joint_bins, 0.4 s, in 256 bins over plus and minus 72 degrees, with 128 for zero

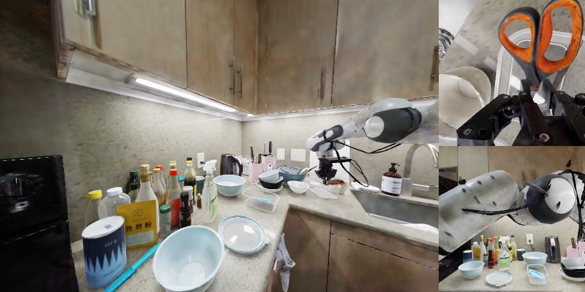R joints -42 56 0 -56 -5 108 -13, 558 -526 84, -10 -3 -99, 44 89 -7, 24. Camera 176 480 391, 89 -46 -7, -46 -89 0

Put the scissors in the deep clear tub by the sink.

128 128 128 127 128 129 129 0
